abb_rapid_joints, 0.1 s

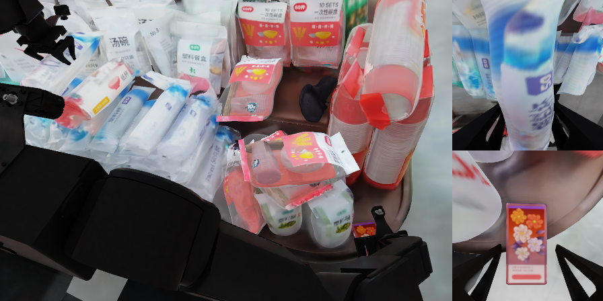R joints -13 43 7 -33 -7 49 10, 330 -534 41, 39 19 -90, 43 -90 0, 91. L joints 123 -58 -114 117 113 56 -79, 380 292 549, 8 0 -100, 1 -100 0, 62. Camera -95 -396 966, 55 33 -77, 33 -93 -16
T_ROB_R: MoveAbsJ [-13.0,42.6,6.9,-32.5,-6.8,49.5,9.8], vmax, fine, tool0;
T_ROB_R: g_MoveTo 90.9;
T_ROB_L: MoveAbsJ [123.0,-57.6,-114.1,117.3,112.7,55.9,-78.8], vmax, fine, tool0;
T_ROB_L: g_MoveTo 62.4;

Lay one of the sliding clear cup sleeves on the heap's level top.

T_ROB_R: MoveAbsJ [-14.0,41.7,8.0,-30.9,-5.6,48.8,8.9], vmax, fine, tool0;
T_ROB_R: g_MoveTo 90.4;
T_ROB_L: MoveAbsJ [124.4,-62.0,-117.5,113.9,108.4,49.4,-81.3], vmax, fine, tool0;
T_ROB_L: g_MoveTo 53.0;
